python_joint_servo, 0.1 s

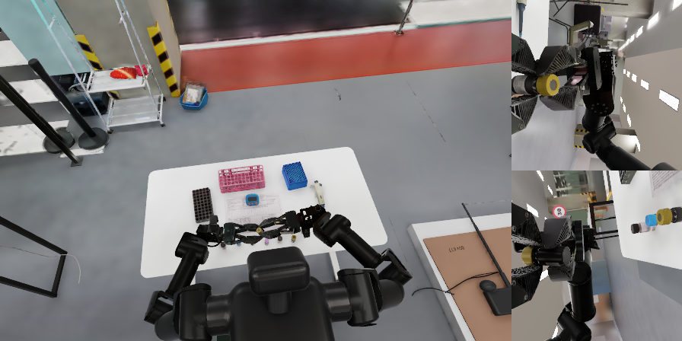R joints -14 -43 29 -115 140 -20 -58, 330 16 224, -11 98 -15, -98 -8 17, 22. L joints -6 35 -23 -100 36 1 -74, 326 10 199, -13 -99 5, -99 13 10, 22. Camera -100 46 1366, 54 -3 -84, -10 -99 -3
right.servo_j([-0.251, -0.753, 0.508, -2.004, 2.442, -0.349, -1.018])
right.gripper.move(0.022)
left.servo_j([-0.105, 0.603, -0.393, -1.737, 0.622, 0.017, -1.284])
left.gripper.move(0.022)

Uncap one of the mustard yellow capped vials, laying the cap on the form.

right.servo_j([-0.403, -0.678, 0.586, -1.833, 2.443, -0.371, -1.211])
right.gripper.move(0.009)
left.servo_j([-0.253, 0.530, -0.452, -1.557, 0.599, -0.054, -1.474])
left.gripper.move(0.007)
